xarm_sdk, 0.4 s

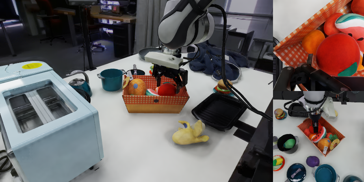R 576 -104 80, -1 0 -100, 100 10 -1, 88. Camera 242 447 454, 59 -62 -52, -73 -69 0
arm.set_servo_cartesian([575.8, -104.3, 79.7, -179.6, 0.1, 95.6])
arm.set_gripper_position(849)

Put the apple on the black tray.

arm.set_servo_cartesian([576.3, -104.4, 65.1, -179.7, 0.1, 95.6])
arm.set_gripper_position(846)
